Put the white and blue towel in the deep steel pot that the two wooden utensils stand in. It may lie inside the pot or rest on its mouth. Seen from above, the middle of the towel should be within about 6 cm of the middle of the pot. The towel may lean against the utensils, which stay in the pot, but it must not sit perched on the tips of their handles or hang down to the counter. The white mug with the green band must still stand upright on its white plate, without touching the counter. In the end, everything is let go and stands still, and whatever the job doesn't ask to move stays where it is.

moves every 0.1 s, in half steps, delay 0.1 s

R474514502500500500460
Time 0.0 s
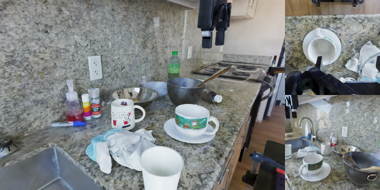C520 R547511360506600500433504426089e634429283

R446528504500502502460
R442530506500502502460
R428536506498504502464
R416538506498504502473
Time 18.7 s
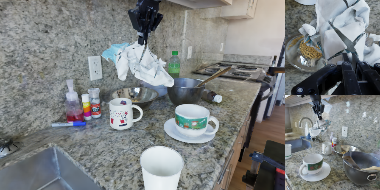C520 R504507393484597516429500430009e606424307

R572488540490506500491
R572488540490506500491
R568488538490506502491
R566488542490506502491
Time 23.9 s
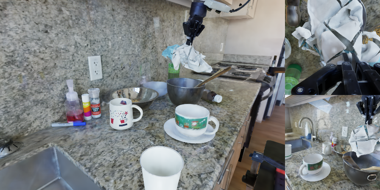C520 R558511455485598513417494444009e600430331

hold
hold
hold
hold
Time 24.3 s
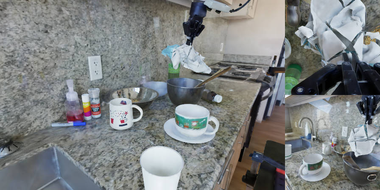C520 R558511455485598513417494444009e600430331

hold
hold
hold
hold
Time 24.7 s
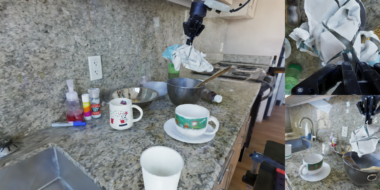C520 R558511455484598513417494444009e600430331

hold
hold
hold
hold
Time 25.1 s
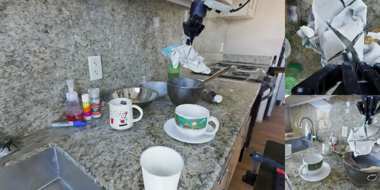C520 R558511455484598513417494444009e600430331

hold
hold
hold
hold
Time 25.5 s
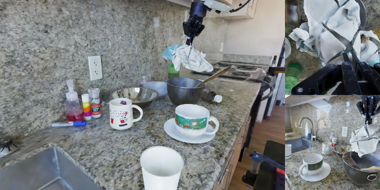C520 R558511455484598513417494444009e600430331

hold
hold
hold
hold
